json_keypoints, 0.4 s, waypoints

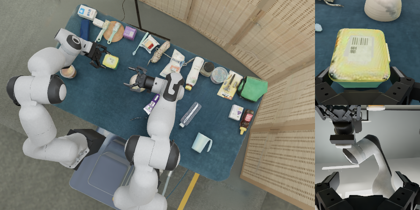R 512 142 215, -22 97 9, -98 -22 0, 85. L 559 348 44, 11 -72 -69, -99 -17 1, 85. Camera 341 -152 1405, 9 5 -99, 49 -87 0
{"right": {"points": [538.0, 25.7, 204.8, 563.4, 153.8, 215.1, 460.9, 131.0, 215.5]}, "left": {"points": [545.7, 434.3, 126.1, 507.5, 339.3, 44.5, 611.0, 356.6, 43.4]}}

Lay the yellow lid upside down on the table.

{"left": {"points": [543.6, 453.8, 79.2, 509.9, 337.0, 30.3, 613.4, 354.6, 29.6]}}
